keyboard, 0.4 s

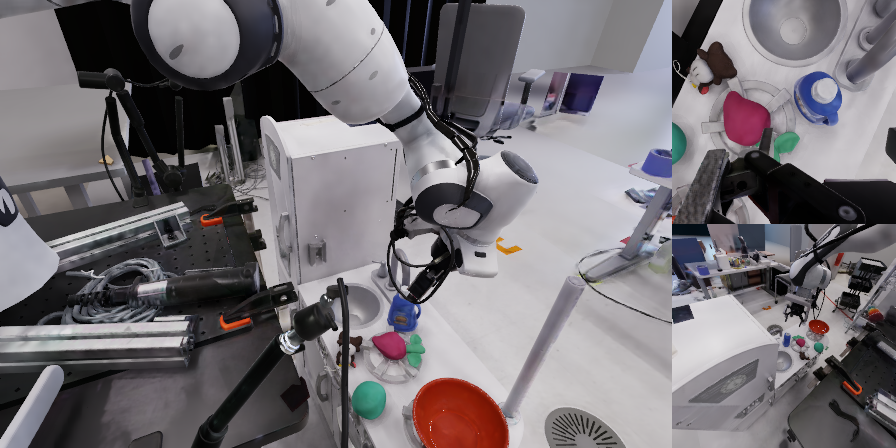R 185 541 568, -25 94 24, 66 -1 75, 88. Camera 701, 0 55 83, 100 0 0

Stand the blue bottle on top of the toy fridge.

-
